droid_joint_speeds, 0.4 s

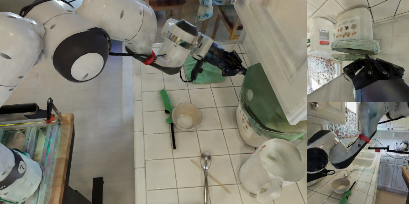R joints 28 58 3 -71 -97 121 126, 819 265 223, 82 -50 -28, 52 86 -1, 0. Camera 416 -238 834, 6 56 -83, 99 -11 0

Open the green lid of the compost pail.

[0.00, -0.25, -0.30, -0.57, -0.74, 0.16, 0.69, 1.00]
